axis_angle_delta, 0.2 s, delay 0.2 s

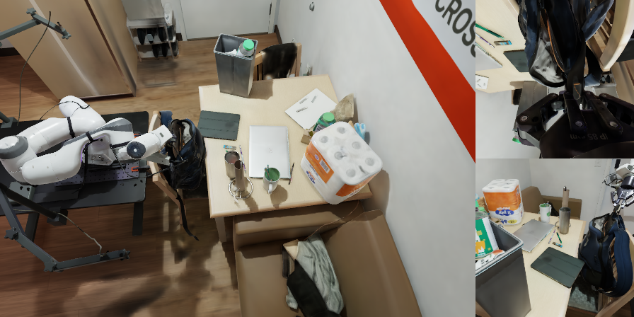R 379 -76 280, 25 65 -72, -93 36 0, 15. Camera 608 -884 1504, 6 46 -89, 99 -13 1

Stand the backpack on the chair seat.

position: 2.1 1.1 -3.9; rotation: -0.24 0.05 0.97 10.4; gripper: 0.0
